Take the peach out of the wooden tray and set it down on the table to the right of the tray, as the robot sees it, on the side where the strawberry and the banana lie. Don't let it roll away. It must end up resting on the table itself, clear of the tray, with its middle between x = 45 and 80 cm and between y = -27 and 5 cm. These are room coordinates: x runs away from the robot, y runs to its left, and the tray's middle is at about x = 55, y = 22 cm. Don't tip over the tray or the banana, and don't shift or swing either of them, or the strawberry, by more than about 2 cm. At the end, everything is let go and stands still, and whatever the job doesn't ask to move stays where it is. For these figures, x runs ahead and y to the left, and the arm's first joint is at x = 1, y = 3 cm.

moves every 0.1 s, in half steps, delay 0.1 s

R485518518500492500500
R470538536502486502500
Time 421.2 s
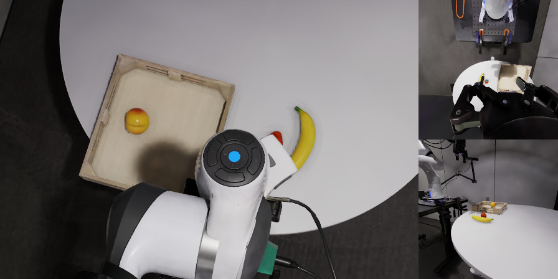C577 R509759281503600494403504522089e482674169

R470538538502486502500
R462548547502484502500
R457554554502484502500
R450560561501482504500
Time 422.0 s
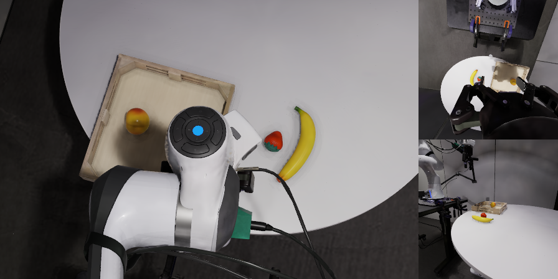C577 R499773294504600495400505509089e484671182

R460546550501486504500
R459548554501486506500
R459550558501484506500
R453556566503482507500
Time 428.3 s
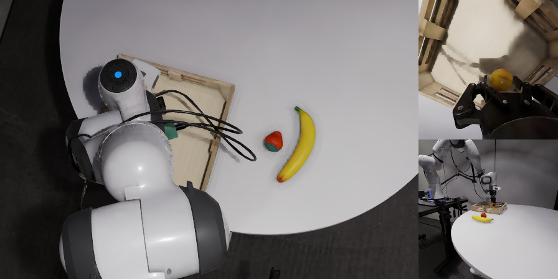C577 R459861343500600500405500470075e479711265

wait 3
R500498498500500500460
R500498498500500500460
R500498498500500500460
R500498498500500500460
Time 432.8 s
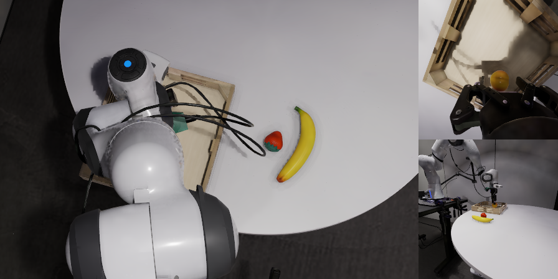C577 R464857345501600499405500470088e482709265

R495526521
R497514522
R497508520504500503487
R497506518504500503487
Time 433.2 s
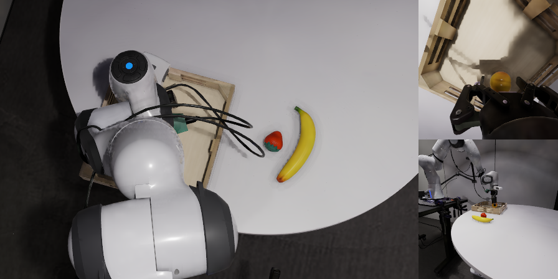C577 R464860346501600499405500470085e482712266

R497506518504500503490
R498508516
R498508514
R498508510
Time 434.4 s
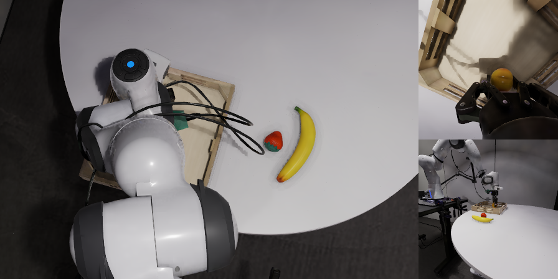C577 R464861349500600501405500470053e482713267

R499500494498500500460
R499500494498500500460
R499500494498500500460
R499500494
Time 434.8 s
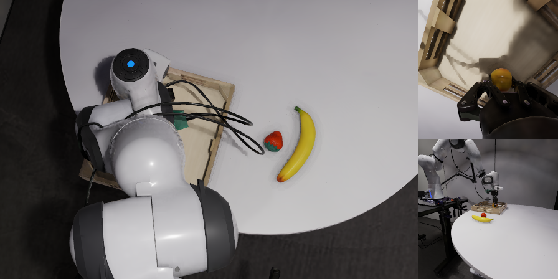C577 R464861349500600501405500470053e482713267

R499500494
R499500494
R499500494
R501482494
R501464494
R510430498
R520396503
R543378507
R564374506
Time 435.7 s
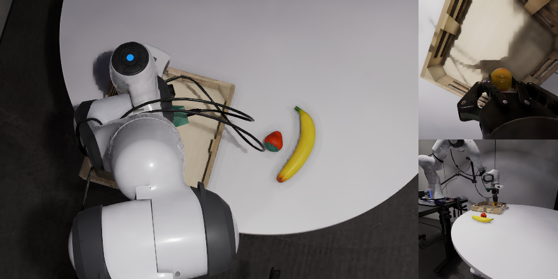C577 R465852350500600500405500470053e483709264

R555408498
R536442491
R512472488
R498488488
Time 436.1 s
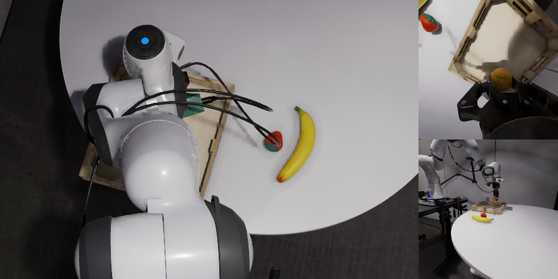C577 R472842352500600500405500470053e486703260

R496492489
R499488494
R503488496
R504488499
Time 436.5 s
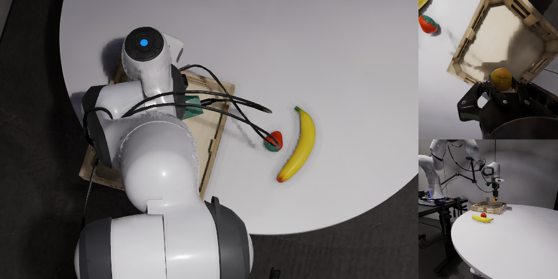C577 R471842350500600499405500470053e486702260

R504490501
R502496500
hold
hold
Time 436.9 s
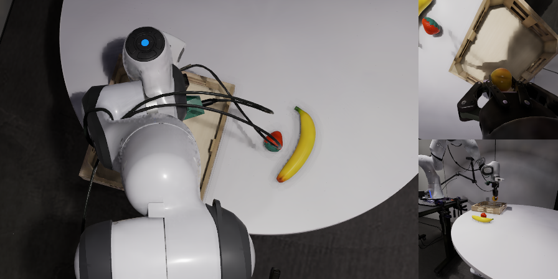C577 R472840350500600499405500470053e487701259

R500504502
R499502504
R499502504
R499502506
R499502506
R499502504
R499502504
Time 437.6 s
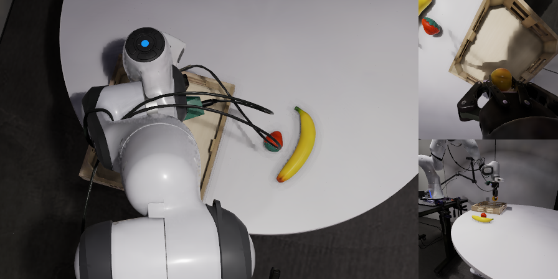C577 R472840350500600500405500470053e487701259

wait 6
R529498509
R558494515
R560494515
R574492521
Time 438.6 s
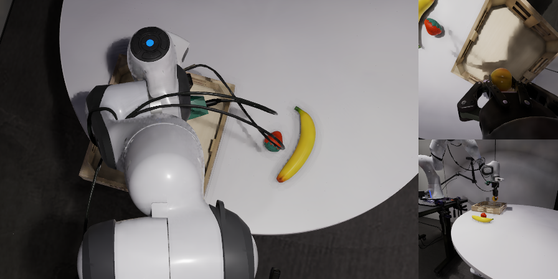C577 R477840351500600500404500471053e489701259

R580490522
R585490525
R566494518
R568498519
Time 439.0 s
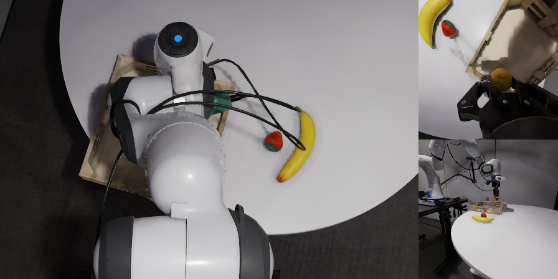C577 R489838354500600502404500471053e493701259

R572500517494496499490
R582500521494496499490
R566500516494498499490
R572502517494498501490
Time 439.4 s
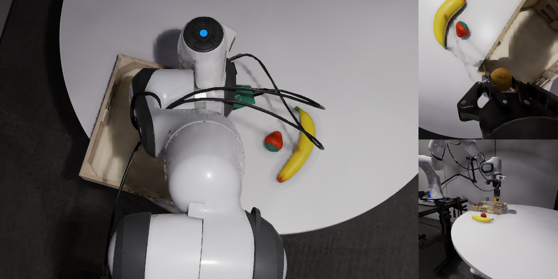C577 R500837357500600502404501471053e498702259

R576502520494498501490
R586502521494496501490
R566502518494496501490
R570504519496498501490
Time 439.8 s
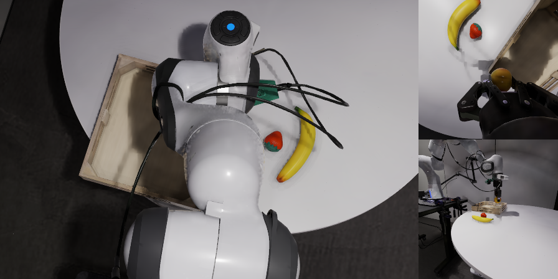C577 R511837359500600502404501471053e502704260

R572504521
R581504523494498501490
R566504518494496501490
R570508519494496501490
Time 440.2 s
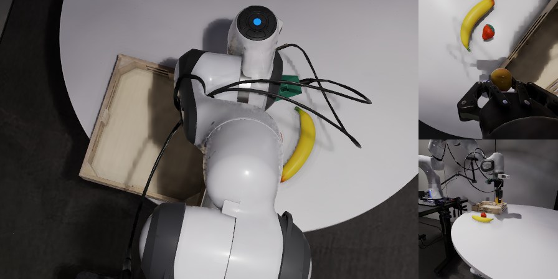C577 R522837362501600502404501471053e506707261

R572512521494496501490
R583516525494498501490
R564514520
R554538518
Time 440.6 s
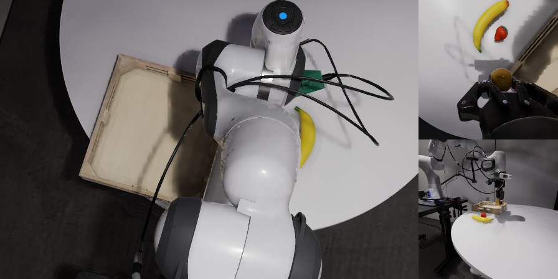C577 R534838364501600502404501471053e510712263

R544560517495496503490
R542578517495496503490
R532564513
R524564514
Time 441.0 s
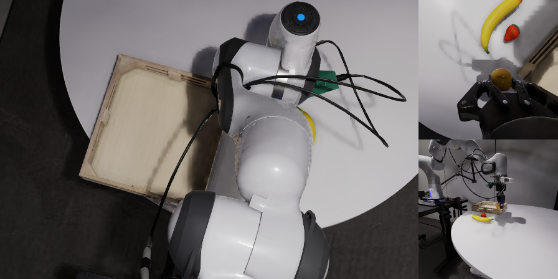C577 R540846365500600501404500471053e513719265

R514558514
R508554513
R506544513
R506540511
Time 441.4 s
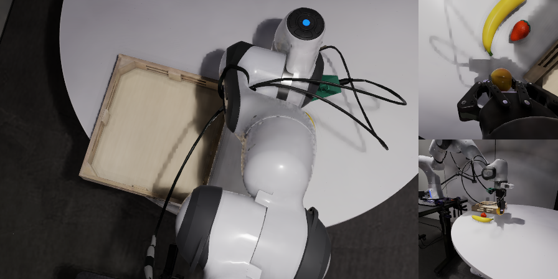C577 R541854366499600500404499471053e515725267

R506534513
R506530511
R504526511
R504524511
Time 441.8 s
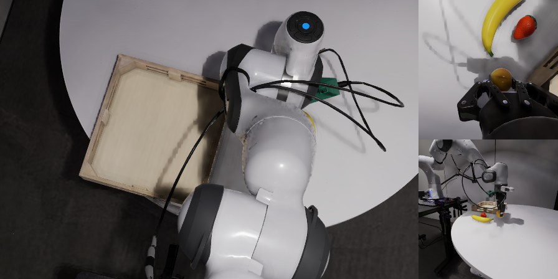C577 R541858366499600500404499471053e516729268

R504524511
R505520509
R505520509
R505518509
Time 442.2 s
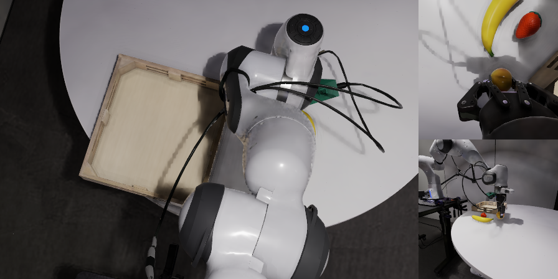C577 R541861366498600500404498471053e516731269

R505514509
R505510509
R505508509
R505506507
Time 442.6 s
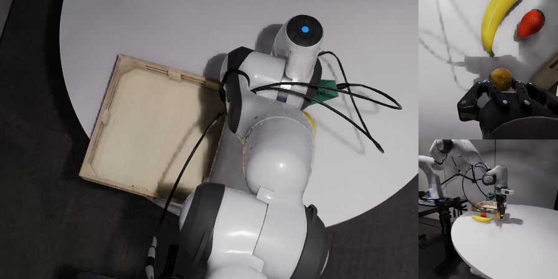C577 R541862366498600500404499471053e516732269

R503506507
R499506504
R498506502
R498506500
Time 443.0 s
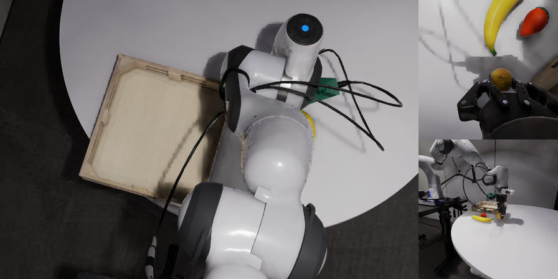C577 R542862367499600501405500470053e515733269

R498506498
R499506496
R499506496
R499506496
R499506496498500500529
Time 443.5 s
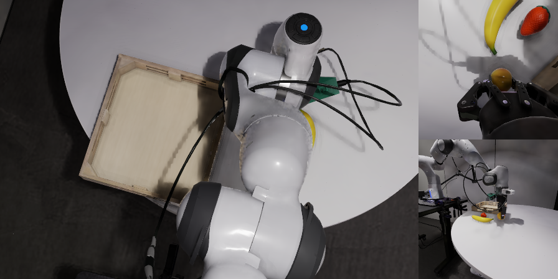C577 R542862368500600501405500470053e515733270

R499506496498500500529
R499506496498500500529
R498502498498500500521
R502494500500500500511
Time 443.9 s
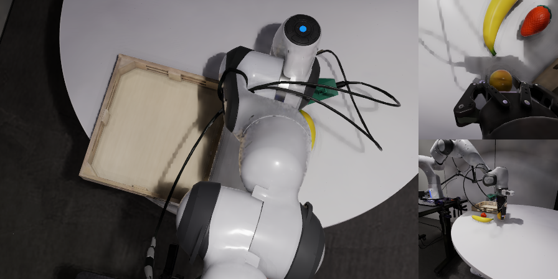C577 R541864367500600500405500470080e515734270

R502490502
R502490500
R500492498
R499494496
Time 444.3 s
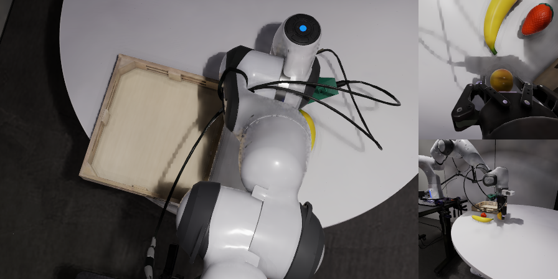C577 R542863368500600500405500470082e515734270

R499494494
R499494494
R499494494
R499494494
R499474494498500500507
R499452494498500500507
R499412492498500500507
R498382490
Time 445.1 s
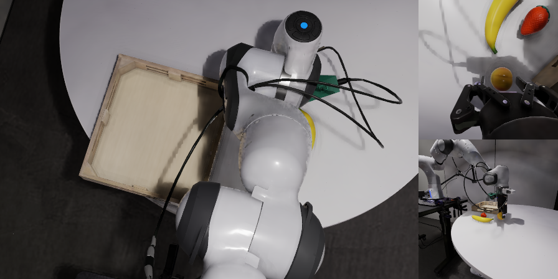C577 R542859369500600500405500470089e514730269

R496358487
R493348483
R491392480
R489440480
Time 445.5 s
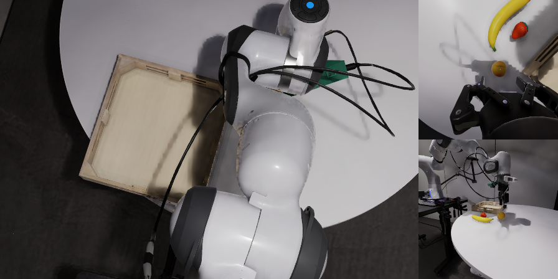C577 R543837369501600500405501469089e513720266

R489484482
R490508484
R492514489
R495510495
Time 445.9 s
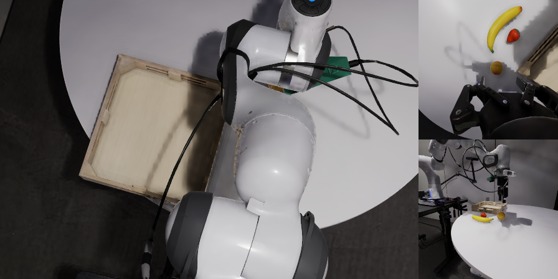C577 R542835367501600499405501469089e512715264

R496504501
R497500506
R499498506
R501498506
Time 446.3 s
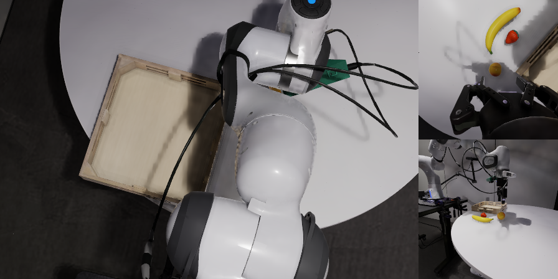C577 R541835366500600499405500470089e513715264

R501500504
hold
hold
hold
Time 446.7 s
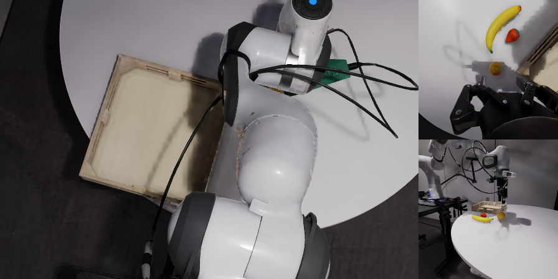C577 R542835367500600500405500470089e513715264

hold
hold
hold
hold
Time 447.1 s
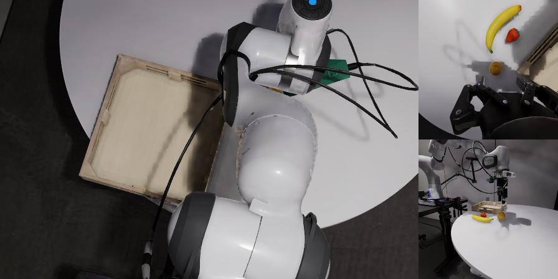C577 R542835367500600500405500470089e513715264

hold
hold
hold
hold
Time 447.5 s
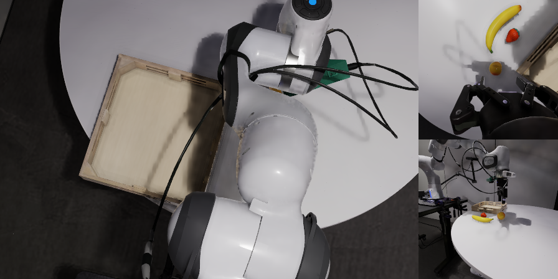C577 R542835367500600500405500470089e513715264

hold
hold
hold
hold
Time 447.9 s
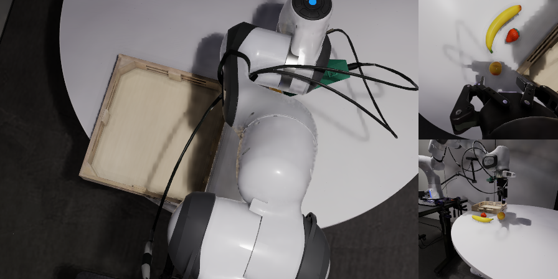C577 R542835367500600500405500470089e513715264

done
